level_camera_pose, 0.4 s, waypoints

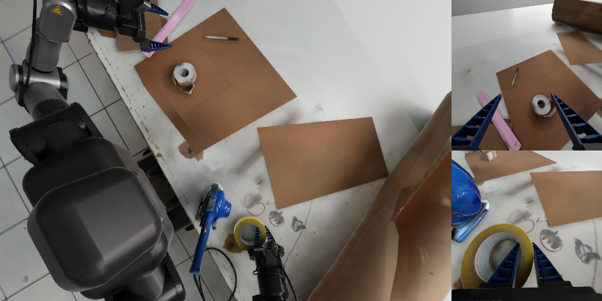R 139 895 -238, -7 68 73, 100 1 9, 26. L -184 710 429, 81 57 11, 14 -1 -99, 101. Camera 933, 0 100 7, 100 0 0
R535724191493568573600501509026 L454678357581557511514499401101

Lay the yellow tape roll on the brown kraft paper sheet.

R535721191493568573600501509000
